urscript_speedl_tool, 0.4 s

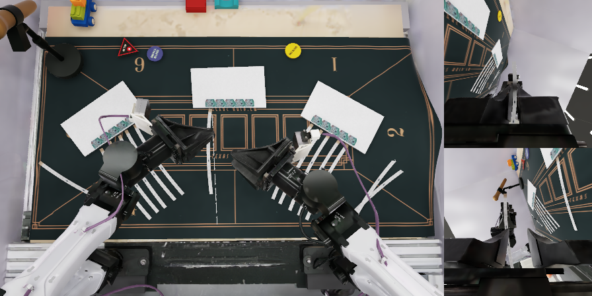R 44 616 55, -71 29 64, 6 93 -35, 45. L -30 601 109, 74 23 63, 3 -95 31, 9. Camera 813, 1 99 12, 100 -1 0

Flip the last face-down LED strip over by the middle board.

speedl(in_tool([-0.013, -0.014, -0.011, 0.05, -0.07, 0.03]), a=5) # right
rq_move(133) # right
speedl(in_tool([0.000, 0.000, 0.000, -0.01, 0.00, -0.01]), a=5) # left
rq_move(251) # left
